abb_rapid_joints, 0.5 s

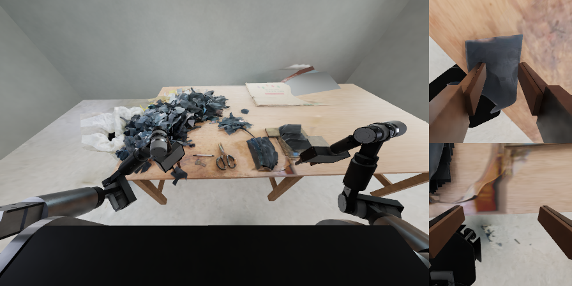R joints 133 -64 -86 -115 37 142 15, 479 -478 102, 24 1 -97, -2 -100 -2, 74. L joints -122 -89 147 -113 -34 126 -130, 490 224 30, 0 -1 -100, 83 -56 0, 32. Torso joints 508. Base. Camera 135 1 656, 66 0 -75, 0 -100 0
T_ROB_R: MoveAbsJ [132.7,-63.6,-86.5,-114.6,36.7,141.5,14.6], vmax, fine, tool0;
T_ROB_R: g_MoveTo 74.0;
T_ROB_L: MoveAbsJ [-121.9,-89.4,147.1,-112.8,-33.8,125.7,-129.7], vmax, fine, tool0;
T_ROB_L: g_MoveTo 31.7;
Set_torso [507.6];
Set_base [0.0,0.0,0.0];

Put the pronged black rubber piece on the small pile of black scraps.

T_ROB_L: MoveAbsJ [-121.3,-88.4,146.8,-114.4,-34.1,126.2,-129.5], vmax, fine, tool0;
T_ROB_L: g_MoveTo 35.5;
Set_base [0.0,0.0,0.1];
